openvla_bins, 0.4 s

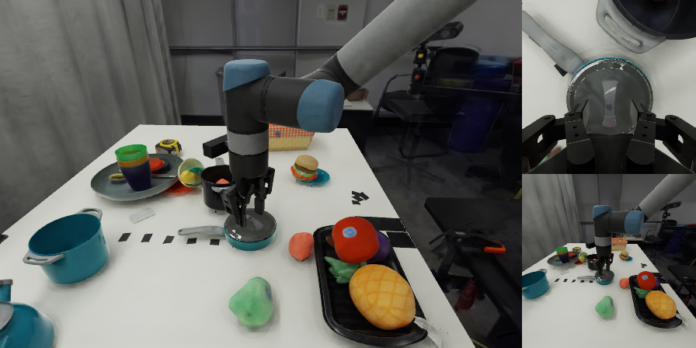R -22 85 597, 1 87 49, 64 -38 66, 48. Camera 427, 0 -87 -50

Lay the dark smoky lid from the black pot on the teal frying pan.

128 96 110 128 128 128 152
